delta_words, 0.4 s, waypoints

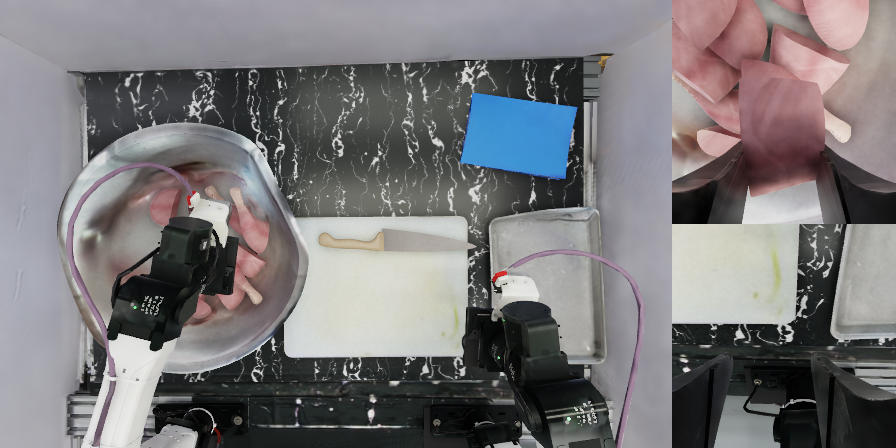R 260 687 -220, 0 99 15, 100 0 1, 60. L -230 714 -99, 0 98 19, 99 3 -16, 45. Camera 852, -1 100 -2, 100 1 0

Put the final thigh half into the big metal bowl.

R right 0 open 1 L left 157 up 7 away 14 tipnear 2 ccw 2 tipleft 2 close 45
